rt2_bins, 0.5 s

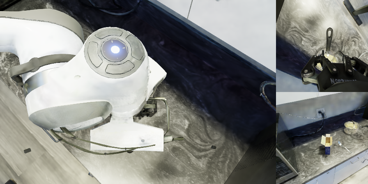R 682 -245 177, 12 9 -99, -63 77 -1, 60. Camera 534 -402 722, 36 29 -89, 65 -76 1

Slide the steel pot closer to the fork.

0 127 128 128 129 128 128 81
